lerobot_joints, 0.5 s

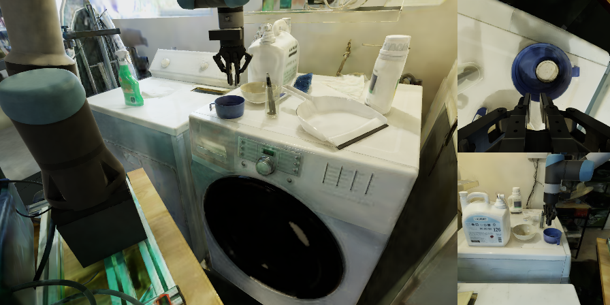R joints -174 -78 115 -127 -90 142, 486 185 115, 0 0 -100, -69 73 0, 14. Camera 77 -495 337, 40 74 -54, 86 -51 -5
{"j1.pos": -174.2, "j2.pos": -77.9, "j3.pos": 114.9, "j4.pos": -127.1, "j5.pos": -89.9, "j6.pos": 142.4, "grip.pos": 16}

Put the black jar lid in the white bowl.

{"j1.pos": -175.4, "j2.pos": -73.6, "j3.pos": 122.2, "j4.pos": -138.7, "j5.pos": -89.9, "j6.pos": 138.1, "grip.pos": 16}
